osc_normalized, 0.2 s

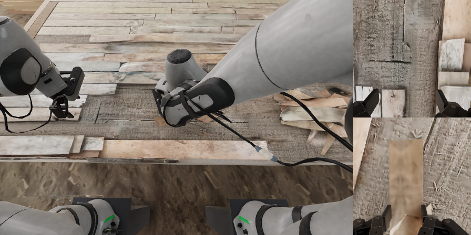R 423 -7 45, 0 -1 -100, 94 33 0, 50. L 402 418 141, -3 2 -100, -100 -3 3, 90. Camera 72 4 706, 46 0 -89, 1 -100 0

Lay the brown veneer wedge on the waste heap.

[-0.001, 0.003, -0.001, -0.002, 0.003, 0.001, 0.11, 0.000, 0.000, 0.000, 0.000, 0.000, 0.000, -1.00]
